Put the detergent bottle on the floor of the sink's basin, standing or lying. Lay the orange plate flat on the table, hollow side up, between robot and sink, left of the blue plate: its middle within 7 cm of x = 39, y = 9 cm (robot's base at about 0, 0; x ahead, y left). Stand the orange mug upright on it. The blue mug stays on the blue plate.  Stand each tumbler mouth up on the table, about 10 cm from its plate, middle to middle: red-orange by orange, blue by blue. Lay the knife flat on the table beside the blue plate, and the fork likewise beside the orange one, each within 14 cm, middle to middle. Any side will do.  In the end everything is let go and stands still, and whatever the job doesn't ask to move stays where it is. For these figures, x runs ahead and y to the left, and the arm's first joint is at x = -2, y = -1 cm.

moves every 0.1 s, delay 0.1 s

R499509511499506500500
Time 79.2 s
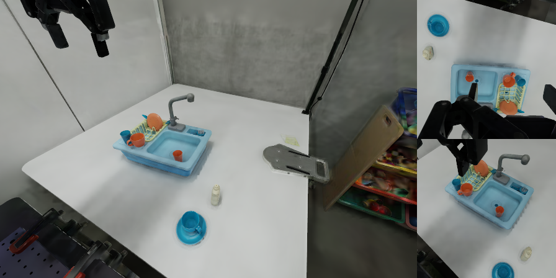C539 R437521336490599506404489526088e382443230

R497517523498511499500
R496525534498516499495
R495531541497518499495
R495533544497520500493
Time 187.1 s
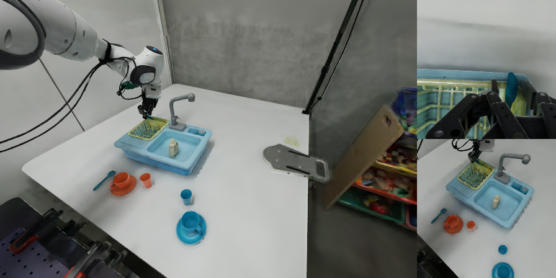C539 R414615438465593511535502594037e403509324

R499502503502498501465
R500502502502498500475
R500502501501499500485
R500502500501500500486
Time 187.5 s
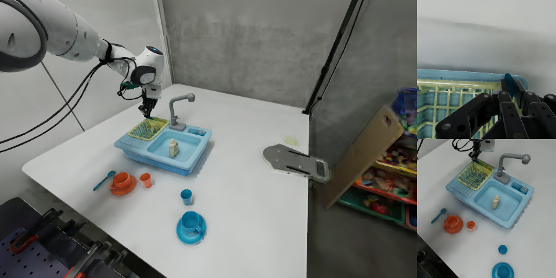C539 R413615439464593512533501594015e403510324

R498492497500500500486
R497482493500500500486
R494462494
R492443495
R492448493
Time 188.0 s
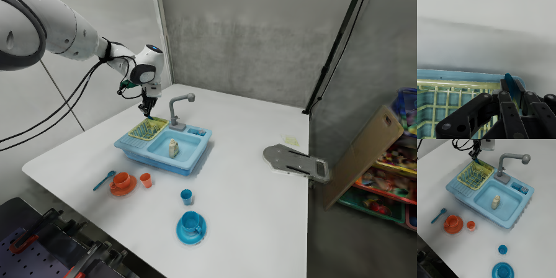C539 R413612440464592513533500595015e403508324

R493461490
R495479487
R496492486497502499490
R496498486497502499490
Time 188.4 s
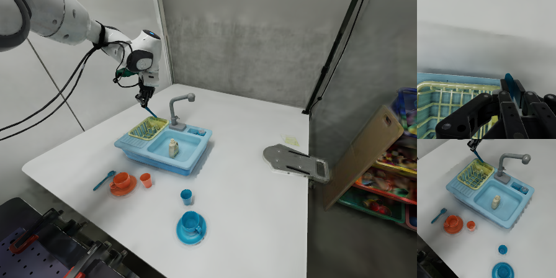C539 R412601441463592514532498595015e403502323

R496497488497502499490
R497496490498502499490
R499497491498502499490
R501502492498502499490
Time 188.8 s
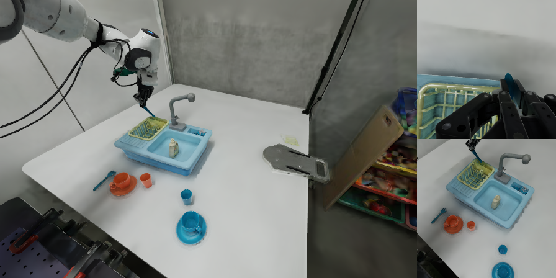C539 R411599440463592513532499595015e402500322

R503506493
R503507496
R502506499
R500503502
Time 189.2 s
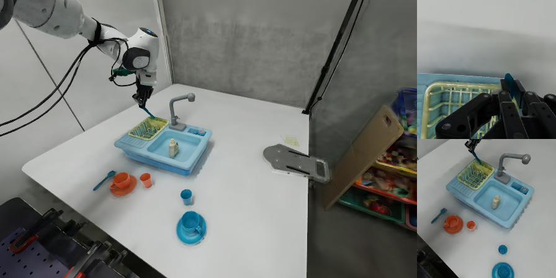C539 R411600437464592512534501594015e401497321

R500500503
R499500504
R500500503
R500500503
R501500503
R501500503
R500500503
R500500503
R500501502
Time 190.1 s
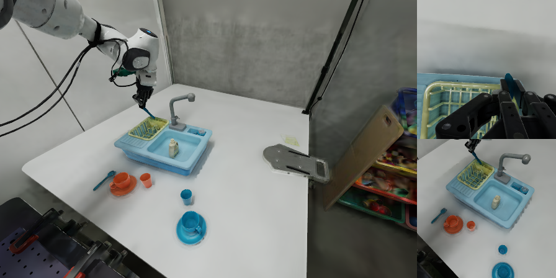C539 R411600438464592513534500594015e401497322

R500502501
R500503501
R500502500
hold
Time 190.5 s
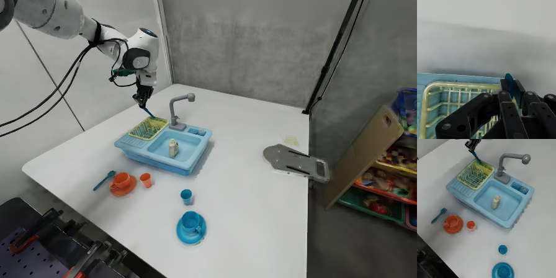C539 R411600438464592513534500594015e401498322

hold
hold
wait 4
R508492489499501499490
R516485479498503498490
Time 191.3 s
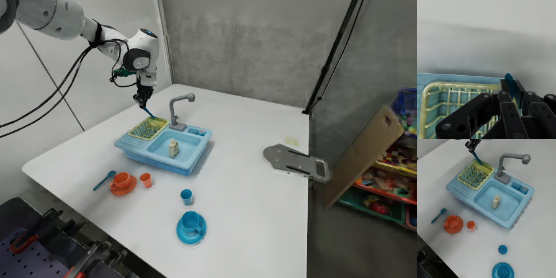C539 R412600438464593513534500594015e401498322

R520480472497504497490
R524480462497504496490
R525481455496505496490
R525485451496505495490
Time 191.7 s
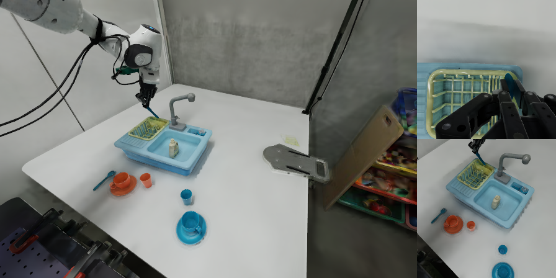C539 R418597434467594512537501593015e402493320

R526488449496506495490
R526491448497506494490
R524493449497506494490
R524494449497506494490
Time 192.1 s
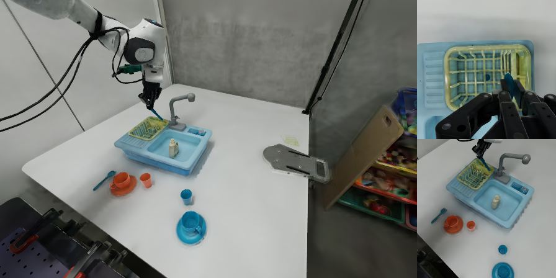C539 R428594423471595509542504591015e402484315

R524494448497506494490
R523494450497505494490
R523495449497505494490
R523496449497506494490
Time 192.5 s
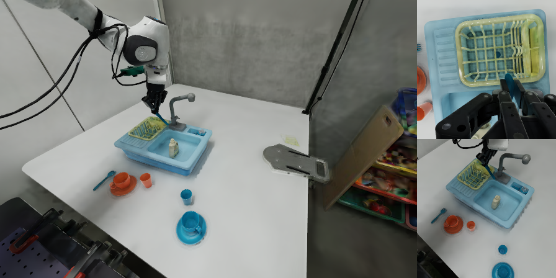C539 R437594411476597507547505588015e402477311

R522497451498506494490
R522498450498505494490
R522498450498505494490
R521498451497505494490
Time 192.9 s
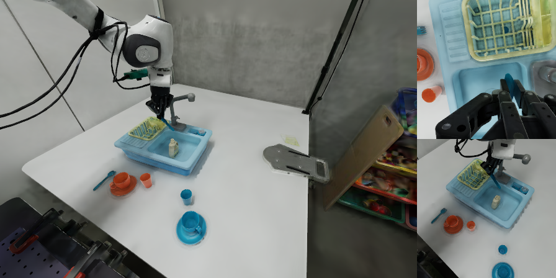C539 R446594400481598505553506585015e402472307

R522499451497505494490
R522501451498505494490
R520502453498505494490
R520504452498505494490
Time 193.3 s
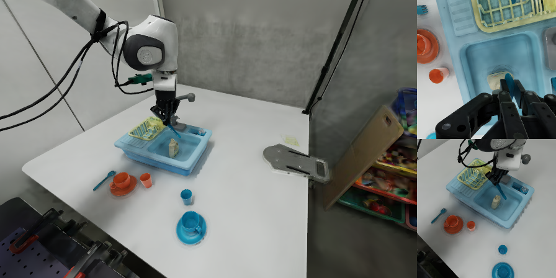C539 R455594388486599502558507581015e403469304

R520505452498505494490
R519505454498505495490
R520507454498505495490
R520508454498505494490
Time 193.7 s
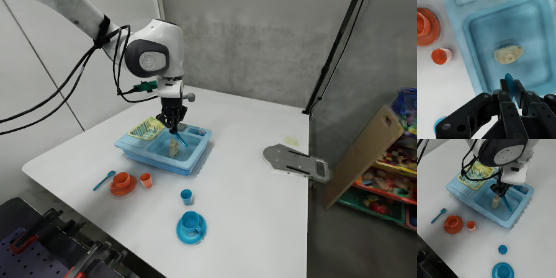C539 R463597377491600499563507577015e403467302

R519509456498504494490
R519512455497504495490
R519514456497504495490
R519515458498504495490
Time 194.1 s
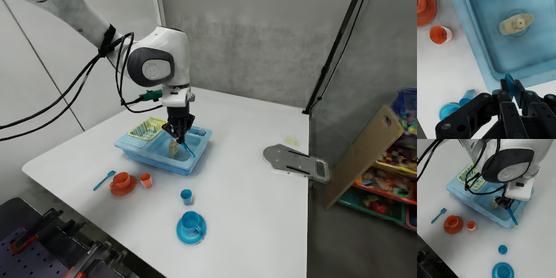C539 R471600365496600495568507573015e404466301

R520519458498505494490
R521523458498505494490
R521525460497504494490
R522528460497504495490
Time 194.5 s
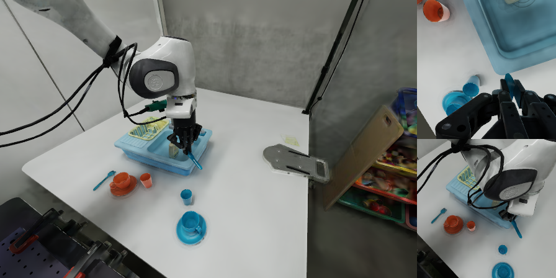C539 R479604355500600493572505569015e406467301

R522529461497504494490
R522529462497504494490
R521531463497505494490
R521533463497505495490
